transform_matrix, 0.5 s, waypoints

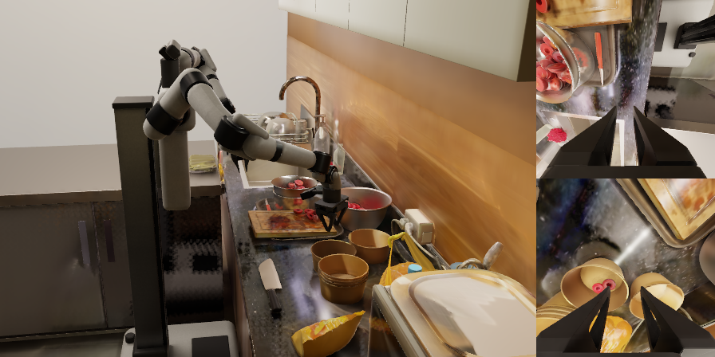R 477 -274 111, 6 2 -100, 72 69 6, 45. L 232 173 159, 13 1 -99, -99 -1 -13, 24. Camera 61 -1807 846, 13 93 -34, 99 -14 0
right matrix: -0.690 0.721 0.056 0.477 0.723 0.690 0.024 -0.274 -0.021 0.058 -0.998 0.111; gripper: 0.045
left matrix: 0.014 -0.991 0.132 0.232 -1.000 -0.013 0.009 0.173 -0.007 -0.132 -0.991 0.159; gripper: 0.024

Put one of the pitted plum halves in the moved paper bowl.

right matrix: -0.652 0.755 -0.065 0.465 0.747 0.655 0.115 -0.076 0.129 0.026 -0.991 0.106; gripper: 0.047
